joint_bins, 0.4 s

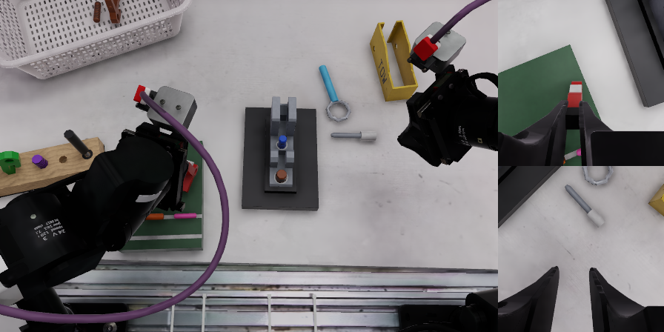R joints 11 61 48 -37 -24 -25, 257 -200 150, 51 49 -71, 70 -71 1, 26. L joints -52 56 34 -19 -25 -21, 219 121 122, 76 -29 -58, -34 -94 1, 12. Camera -3 17 690, 36 1 -93, 1 -100 -1

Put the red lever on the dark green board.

128 128 128 128 128 128 78 129 130 127 129 130 127 0
